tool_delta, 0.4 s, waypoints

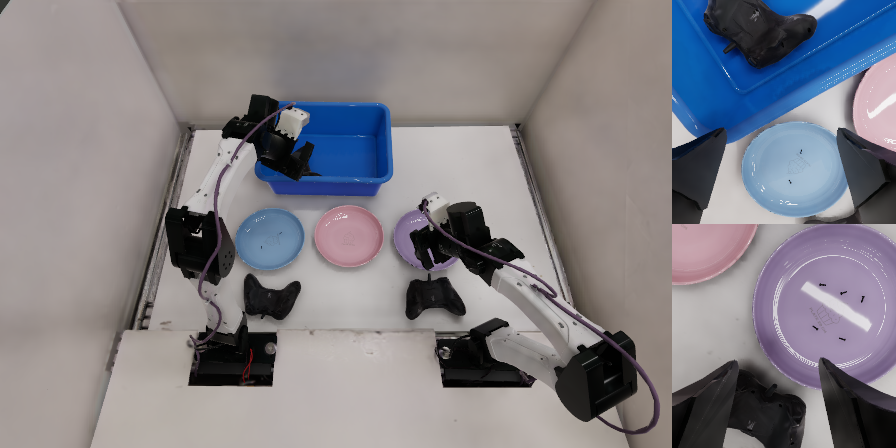R 222 844 407, -39 72 58, 84 1 55, 64. L -141 779 612, 29 82 50, 85 2 -53, 94. Camera 967, -1 87 49, 100 1 0

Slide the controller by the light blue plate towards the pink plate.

R500500500500499499501 L394566435464485558499
